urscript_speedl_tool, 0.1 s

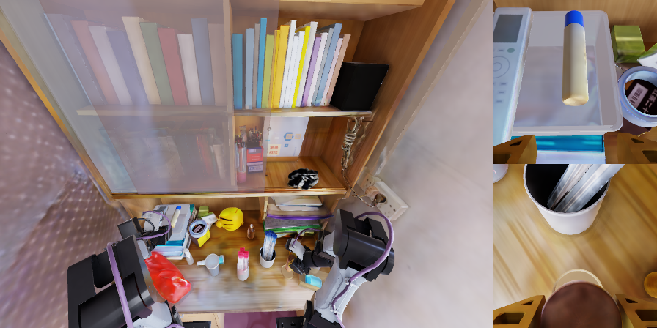R 225 768 343, -51 80 32, 53 0 85, 34. L -355 643 411, -2 59 81, 100 -3 5, 41. Camera 896, 1 57 82, 100 -2 0

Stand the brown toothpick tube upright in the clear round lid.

speedl(in_tool([-0.021, -0.009, 0.021, 0.08, -0.03, 0.07]), a=5) # right
rq_move(255) # right
speedl(in_tool([0.000, 0.000, 0.000, 0.00, 0.00, 0.00]), a=5) # left
rq_move(141) # left
